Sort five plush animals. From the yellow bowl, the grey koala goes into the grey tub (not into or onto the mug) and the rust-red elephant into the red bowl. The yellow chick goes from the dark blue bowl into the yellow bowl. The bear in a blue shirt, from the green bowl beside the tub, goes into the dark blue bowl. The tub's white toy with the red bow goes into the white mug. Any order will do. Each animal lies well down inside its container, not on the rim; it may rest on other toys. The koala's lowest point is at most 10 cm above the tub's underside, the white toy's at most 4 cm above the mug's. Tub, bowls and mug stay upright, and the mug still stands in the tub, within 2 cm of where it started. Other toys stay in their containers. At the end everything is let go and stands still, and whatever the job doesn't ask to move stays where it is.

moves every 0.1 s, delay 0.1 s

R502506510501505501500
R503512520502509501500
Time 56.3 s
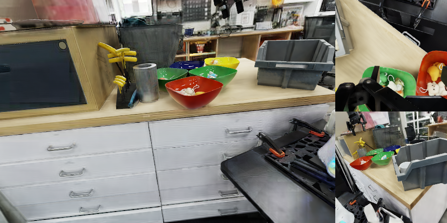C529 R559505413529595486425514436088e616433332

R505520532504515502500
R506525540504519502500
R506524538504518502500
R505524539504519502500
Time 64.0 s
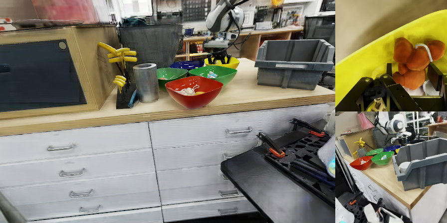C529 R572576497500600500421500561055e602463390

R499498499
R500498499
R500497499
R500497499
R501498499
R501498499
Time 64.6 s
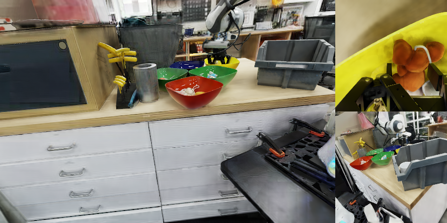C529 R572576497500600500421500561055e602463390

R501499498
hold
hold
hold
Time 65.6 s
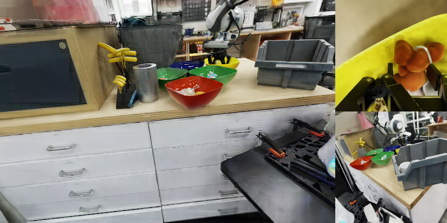C529 R572576497500600500421500561048e602463390

R500500500500500500460
R500501500500500500467
R500501500500500500469
R500501500500500500469
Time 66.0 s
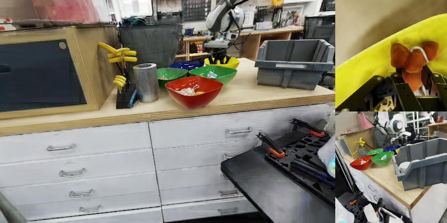C529 R572576496500600500421500561032e602462390

R500501500500500500469
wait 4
R500490501
R501479502
R501462502
R502448502
R503440502
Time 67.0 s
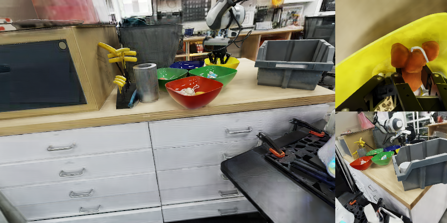C529 R572571497499600501421499561032e603461388

R503438502
R504448503
R504458503
R504476503
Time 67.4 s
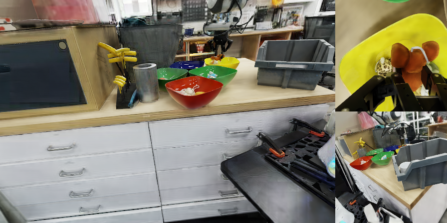C529 R572554497499600501421498562032e604456384

R503488503
R503496504
R503499504
R503499504
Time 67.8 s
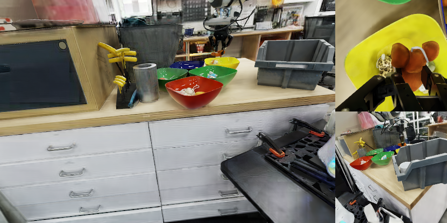C529 R572549497499600501421498562032e605455383

R503499504
R502499505
R501500505
R500501505
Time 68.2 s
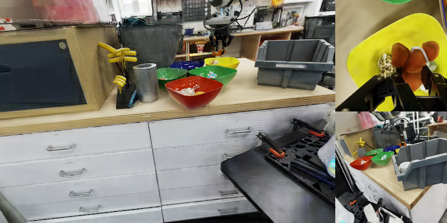C529 R573549497499600500421499562032e605455383

R500502503
R500501502
hold
hold
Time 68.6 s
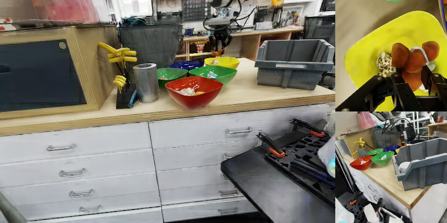C529 R573549498499600500421500562032e604456384

hold
hold
hold
hold
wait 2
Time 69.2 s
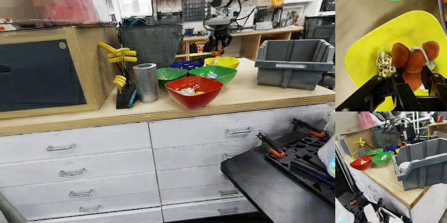C529 R573549498499600500421500561032e604456384

hold
R495496487
R488493476500501499490
R482491463
R479490454
R479490450500503499490
R480492449501504500490
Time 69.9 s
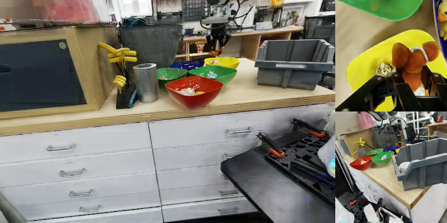C529 R567547491500600499420501560032e603453380

R481495449502504500490
R481497450503504500490
R480499450503504500490
R479500449503504500490
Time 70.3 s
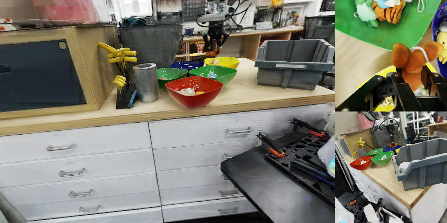C529 R560545478500600498421501561031e603447371

R479500450503504500490
R480500451503504500490
R480500451503504500490
R480500452503504500490
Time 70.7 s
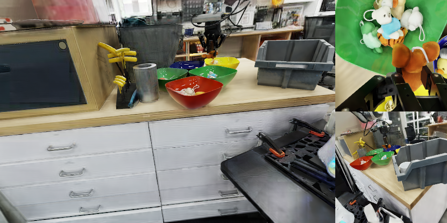C529 R552545464500600497421502562031e604442364

R480500452503504500490
R480500453504504500490
R480501454504504500490
R480501453504504500490
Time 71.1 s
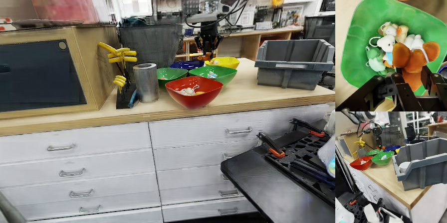C529 R545545451501600497422502562031e605439357

R480500453504504501490
R480500454504504501490
R481500454503504501490
R480500454503504501490
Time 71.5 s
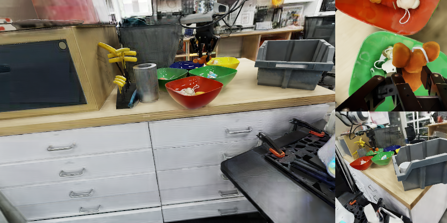C529 R538545438501600497422502563031e606437350

R480500455503504501490
R479503455503504501490
R479505455503505501490
R479507456503505502490
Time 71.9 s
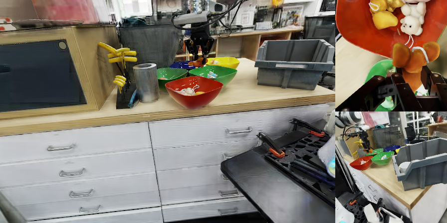C529 R531545425502600497423503564031e607436345

R482517461503505502490
R485526466503505502490
R488531471503505502490
R492533480502504502490
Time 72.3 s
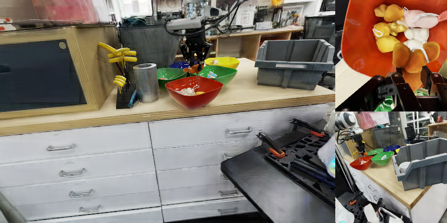C529 R525549414501600498424502565031e607435343

R494531488502504501490
R496529494502503501490
R496524497502503501490
R496520498502503501490
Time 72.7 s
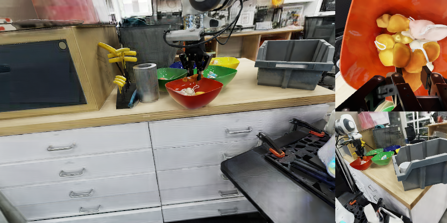C529 R524557410501600498424502565031e605436344

R496517498503503501490
R496515498503503501490
R496514498503503501490
R496514498502503501490
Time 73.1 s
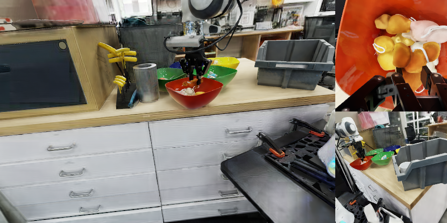C529 R524562410501600498425502566031e604437346

R497514498502503502490
R497512498502502502490
R497509498502502501519
R498506498502502501519
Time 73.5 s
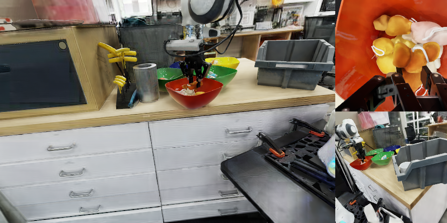C529 R524564410501600498425502566031e603437347

R497504499503502501519
R497504499503503501511
R497504499502503501500
R498504498
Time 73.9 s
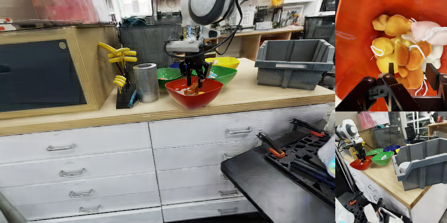C529 R523565410501600499425501566050e602437347

R499503498
hold
hold
hold
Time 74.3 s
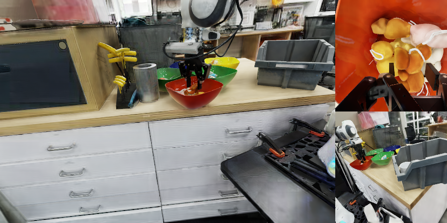C529 R523566409500600500426500568049e602437347

hold
hold
hold
hold
hold
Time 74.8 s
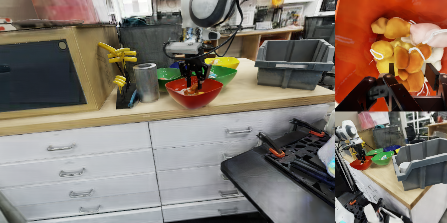C529 R523566409500600500427500568049e602437347

hold
R500486501
R501474501
R505462506500493500500
R510453510500487500500
R519460519499483500513
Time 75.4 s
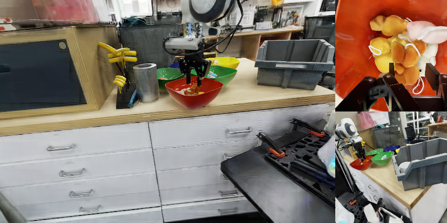C529 R523561411500600501425499566049e604436345

R525471526498482500514
R527482527497484500510
R528491530497484500500
R527495531496484500500
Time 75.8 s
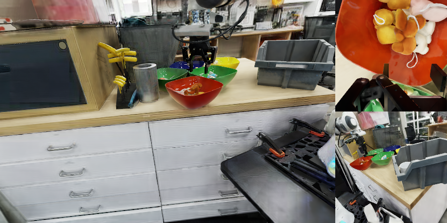C529 R530553420500600503416498554063e608435343

R526496531496485500500
R525497533496484500500
R524498534496483500500
R523499534496483500500
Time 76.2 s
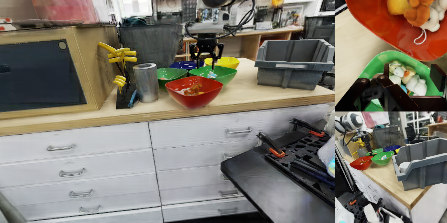C529 R539552430500600504409499541062e609435345

R522500534496483500500
R519500531496484500500
R515500526496486500500
R512500521496488500500
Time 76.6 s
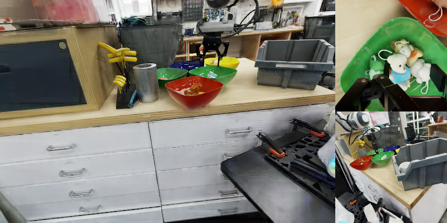C529 R547552440500600503404499527062e609436348

R508499516496491500500
R506499513496492500500
R504498511496493501500
R504498510496493501500
